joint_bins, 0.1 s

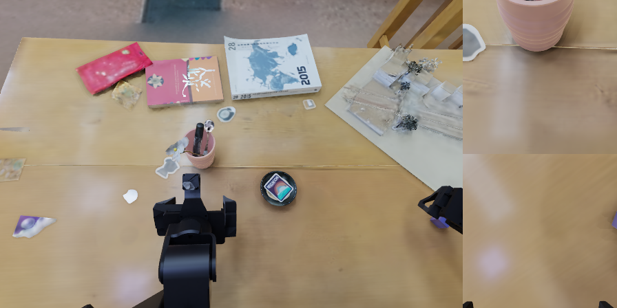R joints -9 44 22 -109 -35 -65 89, 346 -371 104, 20 -8 -98, -58 -81 -5, 64. L joints 19 -30 -57 118 11 61 -74, 380 152 130, 64 0 -77, 0 -100 0, 99. Camera 303 104 617, 35 -4 -94, -4 -100 3

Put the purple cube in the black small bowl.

130 132 122 135 123 120 127 167 128 128 128 128 128 128 128 255
